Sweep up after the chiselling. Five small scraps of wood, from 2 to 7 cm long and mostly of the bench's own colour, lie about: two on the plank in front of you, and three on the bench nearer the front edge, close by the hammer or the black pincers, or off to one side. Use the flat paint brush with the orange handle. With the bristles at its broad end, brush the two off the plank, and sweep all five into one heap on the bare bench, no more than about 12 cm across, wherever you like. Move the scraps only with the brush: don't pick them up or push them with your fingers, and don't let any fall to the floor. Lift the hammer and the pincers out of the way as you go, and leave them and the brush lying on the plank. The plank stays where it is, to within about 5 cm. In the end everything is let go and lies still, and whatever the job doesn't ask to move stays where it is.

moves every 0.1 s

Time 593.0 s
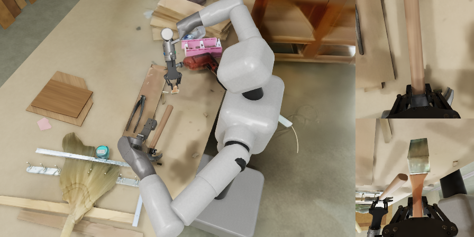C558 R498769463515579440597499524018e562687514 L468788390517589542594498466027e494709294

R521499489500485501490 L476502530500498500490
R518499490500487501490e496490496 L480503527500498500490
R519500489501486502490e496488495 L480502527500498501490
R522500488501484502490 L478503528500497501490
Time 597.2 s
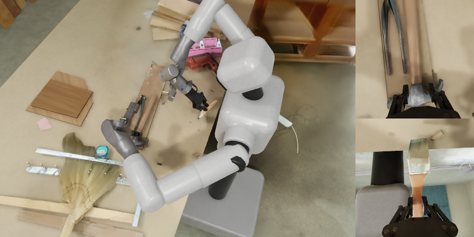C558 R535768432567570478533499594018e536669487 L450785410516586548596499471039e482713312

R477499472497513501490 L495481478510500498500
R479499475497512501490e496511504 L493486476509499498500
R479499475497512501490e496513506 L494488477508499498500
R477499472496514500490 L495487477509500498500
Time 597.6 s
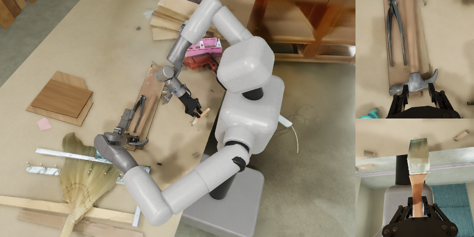C558 R526768421561570463550503587018e534673488 L448779401518579559596500470039e488712302

R478499474496512500490 L495488477509499498500
R479499475497512501490 L494489478508499498500
R477499472497514501490e497513504 L494489477508499498500
R480499476497512500490e497515506 L494490480507499498500
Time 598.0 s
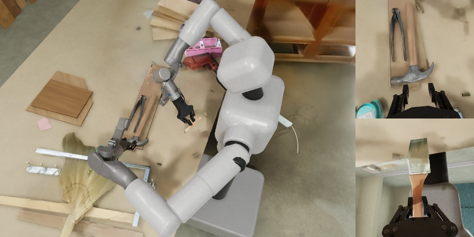C558 R517768411552569449565507576018e532676488 L447774393520570568596501471039e493712295

R477499477495513498490 L494490479507499498500
R473499476495516497490 L494488477509500498500
R481500485498511498490 L494493482506499499500
R481500486498511497490 L495494483505499499500
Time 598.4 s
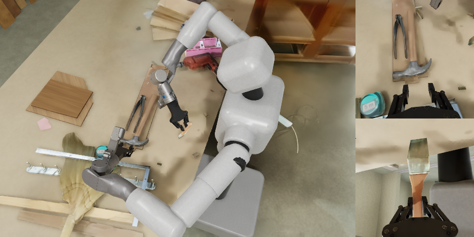C558 R508768403544564437578508562018e530681488 L445770385522563575596501471039e496712291

R473499481496516495490e497519505 L496490482507500498500
R469500480496518495490e496522506 L494491480507499499500
R469499479495518494490 L495493483506499499500
R470499479495518494490 L497495488504499499500
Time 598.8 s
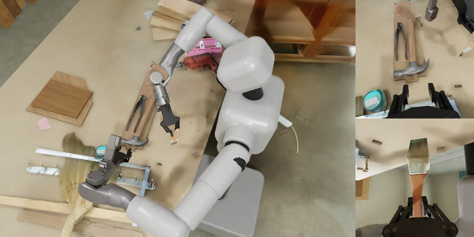C558 R496768395531557424591504540018e528687489 L444767379523555580596502472039e499713289

R470500480495518495490 L496496490502499499500
R470500480495518495490 L498497494
R472500481496516495490 L498498496501500500500
R483500487498510496490 L499499498
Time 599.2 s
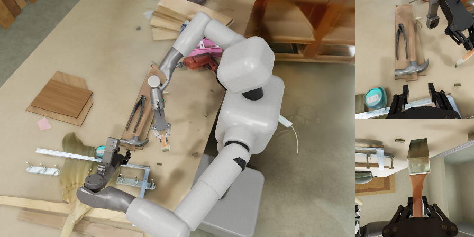C558 R485768387516551415598499518018e526691488 L443766377523553581596502472039e499713289

R486500490498508497490 L499500498
R485499490498509497490 L500500498
R486499490498508498490 Le500493500
R489499492498506498490 Le499493500
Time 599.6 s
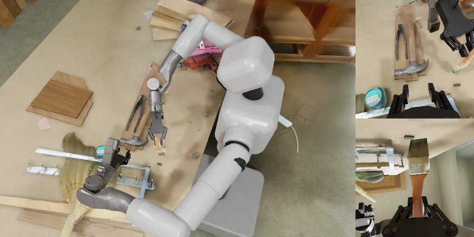C558 R479768384508548413600496507018e526693487 L443766377523553582596502472039e499712289

R491499494498505498490e500508501
R493499495499505499490
R494499496499504499490
R495499496499503498490 L500500499
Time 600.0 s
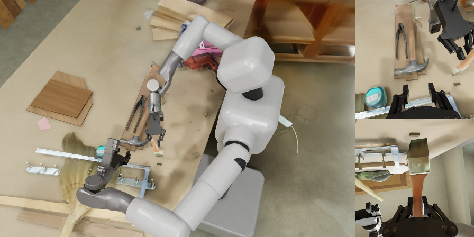C558 R476768382503547412600494500018e525695487 L443766376523553581596502472039e499711289

R494499495499503499490
R493498495499504499490
R496498497
R500499498
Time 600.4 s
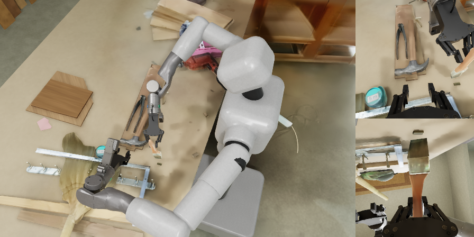C558 R474768381500546411600493496018e525696487 L443765376523553581596502472039e499711289

hold
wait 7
R501502489
R502505478
R503512473
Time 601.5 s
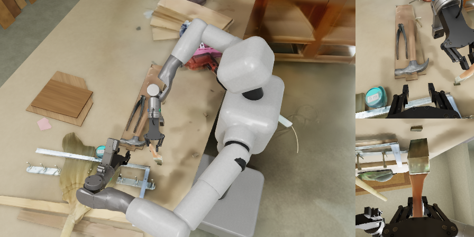C558 R475770375500546411600493497018e523697484 L443765376523553581596502472039e499711289

R501518476
R500515492
R500510507
R498505525
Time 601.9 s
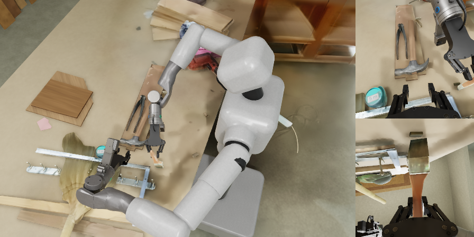C558 R476774372501546411600492497018e522700482 L443765376523553581596502472039e499711289

R499503534
R499502539
R500501539
R500500530
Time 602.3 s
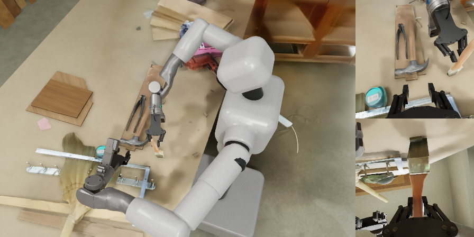C558 R475775386500546411600492496018e526699489 L443765376523553581596502472039e499711289

R500500529
R501500534
R499501531
R498500531e514503517
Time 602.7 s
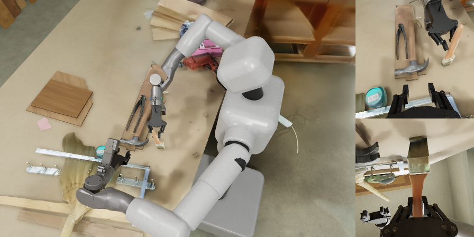C558 R476775397501546411600492497018e531699495 L443765376523553581596502472039e499711289

R500500535500501501490e517504518
R498500531
R500500531
R500500535500501500490
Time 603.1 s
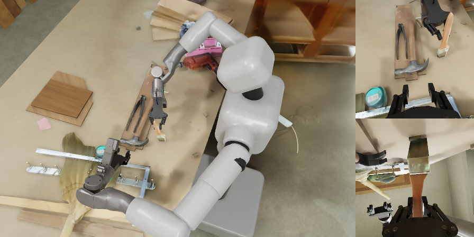C558 R477774409500545411600493496018e536699500 L443765376523553581596502472039e499711289

R498501532
R499501532501502500490
R501501536501502500490
R499501532e515504512
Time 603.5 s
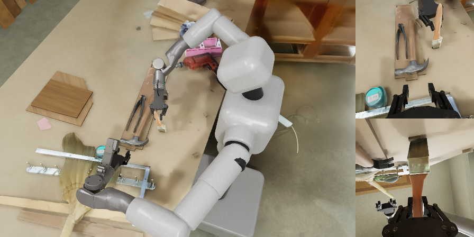C558 R477775422498546411600492494018e541699505 L443765376523553581596502472039e499711289

R500501531500502501490e515506512
R500499535499503500490
R500501532
R501501531501502500490
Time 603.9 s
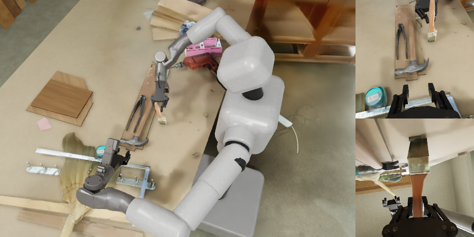C558 R478775433496545411599492492018e546701509 L443765376523553581596502472039e499711289

R503501535500502500490
R501501532501503501490
R501501531501503500490
R503500534500503500490
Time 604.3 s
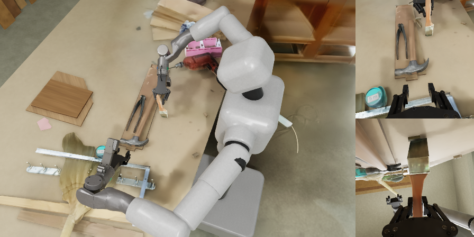C558 R479774445494546411599493489018e550701511 L443765376523553581596502472039e499711289

R500501527
R502502522
R503501523500502500490
R502500526501503500490
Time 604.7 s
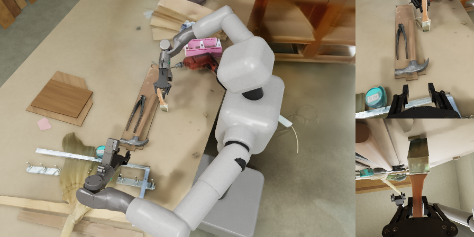C558 R479775454491545411599493486018e554701513 L443765376523553581596502472039e499711289

R503500523
R504488513500502500490
R504477506
R517477500499504502490
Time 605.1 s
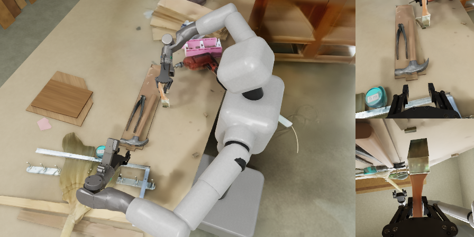C558 R481770458489545412598492484018e557700514 L443765376523553581596502472039e499711289

R528483499498506503490
R533488498497506502490
R532489497497506503490e553505510
R535492497498507503490e558510507
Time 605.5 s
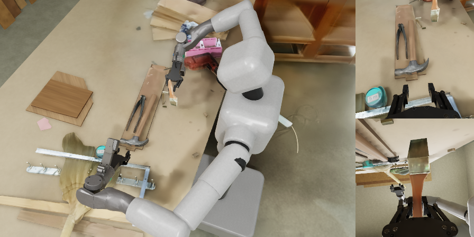C558 R494765457479542412597496475018e578698519 L443765376523553581596502472039e499711289

R537493498497508503490
R525494498497505502490
R524496498498506501490
R530497498499508501490
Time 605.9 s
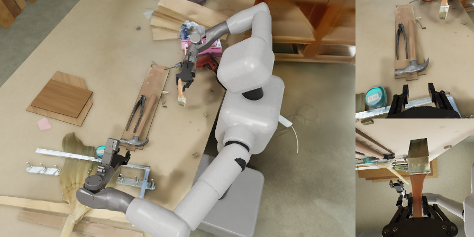C558 R506763456470540413594497466018e598702519 L443765376523553581596502472039e499711289

R537497497497509502490
R523496498498505502490
R523501498499508499490
R530505498500511498490
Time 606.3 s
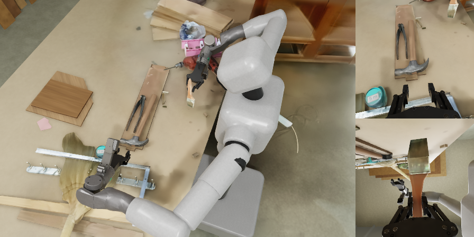C558 R515763456462538416591497458018e615706514 L443765376523553581596502472039e499711289

R534505497499513498490
R531505498500513498490e547492467
R528505498500511498490e536482470
R526507498500509497490
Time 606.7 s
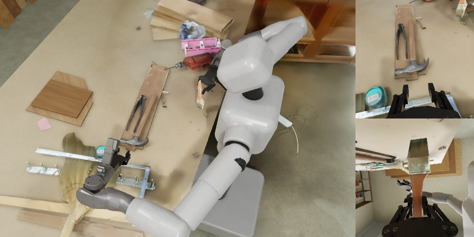C558 R529766455448540424581495442018e635704500 L443765376523553581596502472039e499711289

R521506499500508498490
R516503499500506499490e512481486
R513503499499505499490e504477493
R512504499500503498490
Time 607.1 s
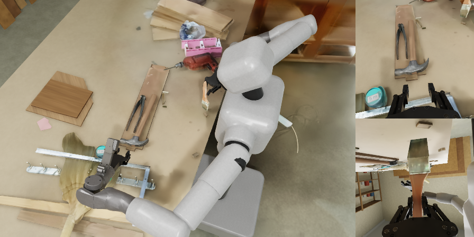C558 R535767455443540429576494435018e640697494 L443765376523553581596502472039e499711289

R510503499500503498490
R507501500e499482498
R507502500500503500490e496479501
R509504499500503499490
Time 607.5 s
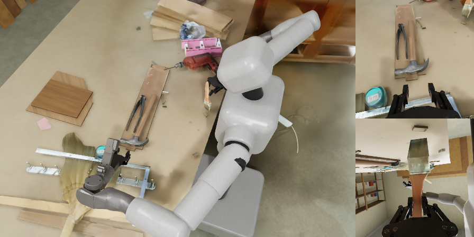C558 R537768455440541431573494432018e641692493 L443765376523553581596502472039e499711289

R509503498
R505501499e497488500
R502501500e496491502
hold
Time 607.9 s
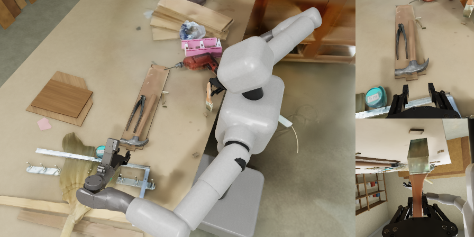C558 R539768454439541432572493431018e640688493 L443765376523553581596502472039e499711289

hold
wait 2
R502504502500504500490
R504509502500506500490
R505515499499505499490
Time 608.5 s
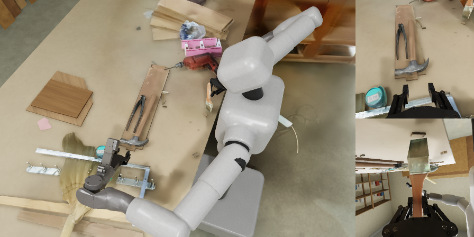C558 R539770455436541435569494428018e639687493 L443765376523553581596502472039e499711289

R502517498499504499490e483494517
R496512495e479494521
R494507489
R489502485500497500490
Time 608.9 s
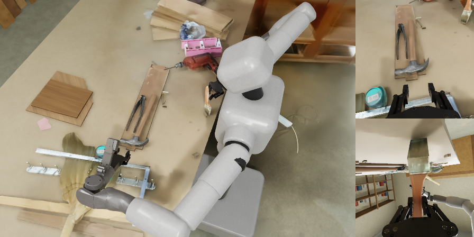C558 R537774454434541437566493425018e634686498 L443765376523553581596502472039e499711289

R486500484500495500490
R484499484500495500490e482507517
R484498484500496501490e481507517
R487500482500495500490
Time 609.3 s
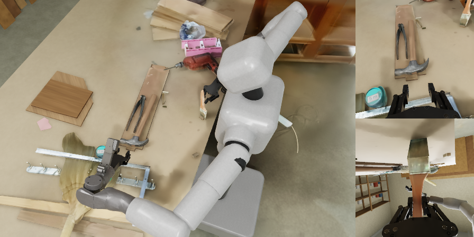C558 R531775447438541433571493430018e627690505 L443765376523553581596502472039e499711289

R486499483500495500490
R485498483500495500490
R485498483500495500490
R485498483500494501490
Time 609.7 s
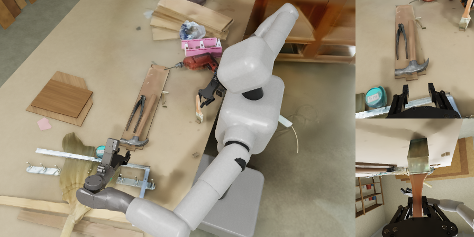C558 R525775440443542429575492435018e621695510 L443765376523553581596502472039e499711289

R485498483500494501490
R485500484500494500490
R485500484500494500490
R486500484500494501490
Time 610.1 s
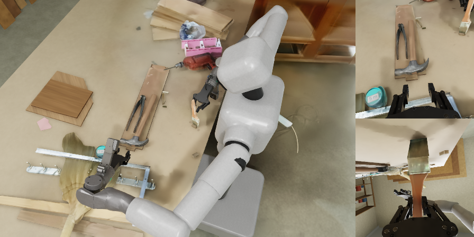C558 R520774433449541424581492441018e612701515 L443765376523553581596502472039e499711289

R486500484501494501490
R487500483501492500490
R487499483500491500490
R487499483500489501490
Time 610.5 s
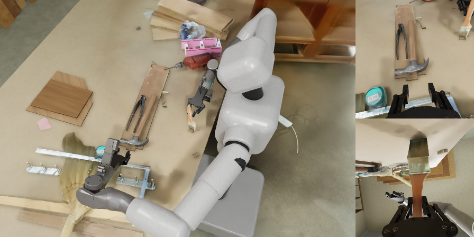C558 R515775426458541419587492451018e602707518 L443765376523553581596502472039e499711289

R488500484501488501490
R490500486501485501490
R491500488500483500490
R491501490500482500490e465519500
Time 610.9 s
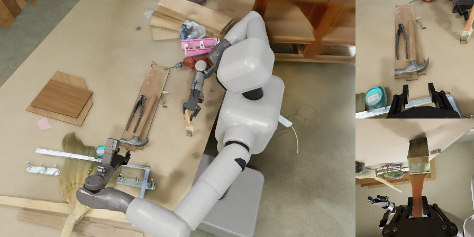C558 R512774420478541412596492472018e588713519 L443765376523553581596502472039e499711289

R492500490501481501490e464519497
R493501489501481501490
R494501488500481500490
R494500488500481500490
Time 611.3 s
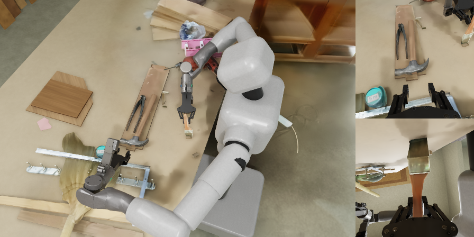C558 R511775416500541409600492496018e574719518 L443765376523553581596502472039e499711289

R495500488501481501490
R496499488501482501490
R497499489500483501490
R498491493500488501490
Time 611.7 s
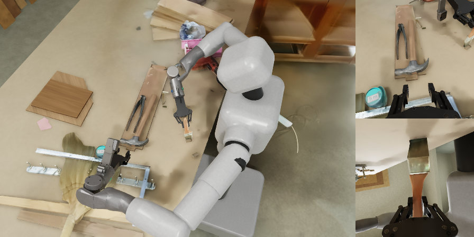C558 R510774410525541413597492524018e557721512 L443765376523553581596502472039e499711289

R498483497501494501490
R503480487503497501490e489483499
R509482474505497502490e486482497
R510489479504497502490
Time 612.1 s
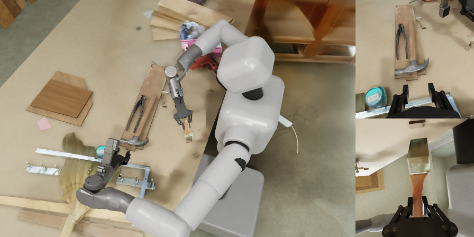C558 R512767404528545415596493528018e552717511 L443765376523553581596502472039e499711289

R509495480504498502490
R509500477505499501490
R512499475504497501490
R509500481503498501490
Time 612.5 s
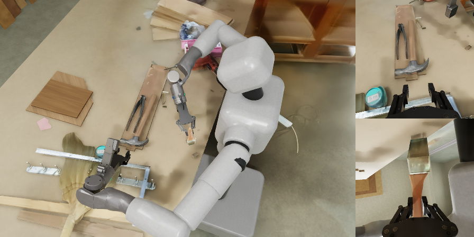C558 R515766395529550418595493529018e548716509 L443765376523553581596502472039e499711289

R507500485503498501490
R504501492
R503501493
R503501493502500501490
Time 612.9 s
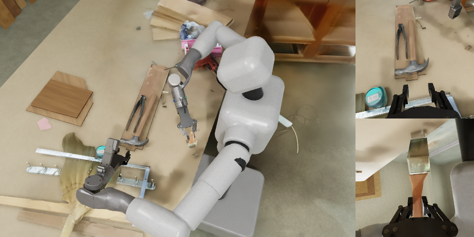C558 R516766391529552420595493530018e545716507 L443765376523553581596502472039e499711289

R505501492
R504500493
R503501494502499500490
R503501494
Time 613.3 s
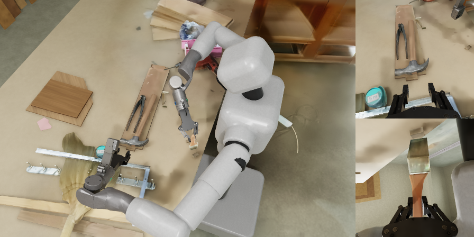C558 R517767389529554421595493530018e544716506 L443765376523553581596502472039e499711289

R503500493
R503500496
R502500499
hold
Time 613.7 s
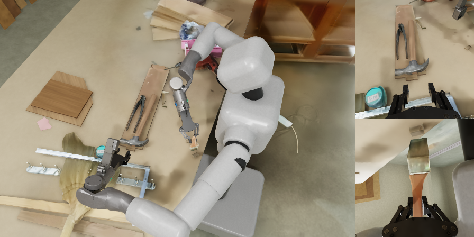C558 R518767387529554421595493531018e542716505 L443765376523553581596502472039e499711289

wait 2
R506503490501498500490
R511505480501497500490
R514511475500496500490
R514518475499496500490
